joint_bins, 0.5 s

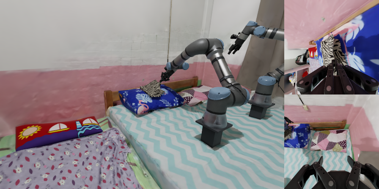R joints -72 -54 -112 -78 81 16, 375 -416 546, 46 -2 -89, -1 -100 1, 87. L joints -105 -132 -76 -57 135 -3, 738 208 257, 25 67 -70, -7 -71 -70, 9. Camera -470 1197 612, 81 -50 -31, -53 -85 0

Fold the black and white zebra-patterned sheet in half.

128 128 128 128 128 128 254 126 122 128 132 128 125 1
